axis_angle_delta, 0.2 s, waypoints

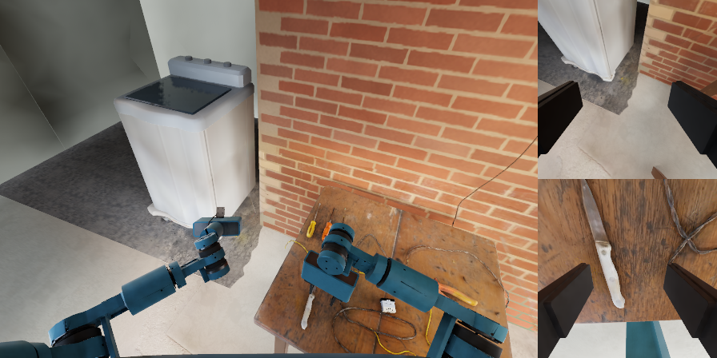R 416 -166 71, -1 1 -100, -54 -84 -1, 60. L 668 157 122, 77 2 -64, 3 -100 0, 72. Base. Camera 60 -2 847, 76 0 -65, -1 -100 0

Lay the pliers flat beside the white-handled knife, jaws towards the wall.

right position: 0.9 -2.1 1.5; rotation: 0.08 0.01 -1.00 5.6; gripper: 6.7
left position: 0.1 0.0 -0.1; rotation: 0.09 0.99 -0.15 0.2
base: 0.0 0.0 0.0
